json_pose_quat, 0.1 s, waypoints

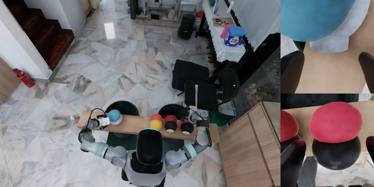R 299 -295 919, 22 -2 -98, -6 -100 1, 75. L 287 305 849, 55 -34 -77, -84 -26 -48, 69. Camera -145 27 1869, 57 3 -82, 7 -100 1
{"right": {"position": [0.299, -0.295, 0.919], "rotation": [0.008, 0.994, -0.031, 0.109], "gripper": 0.075}, "left": {"position": [0.287, 0.305, 0.849], "rotation": [0.049, -0.718, 0.606, -0.338], "gripper": 0.069}}

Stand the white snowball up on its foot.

{"right": {"position": [0.299, -0.294, 0.918], "rotation": [0.009, 0.993, -0.030, 0.110]}, "left": {"position": [0.294, 0.301, 0.841], "rotation": [0.052, -0.718, 0.606, -0.339], "gripper": 0.068}}
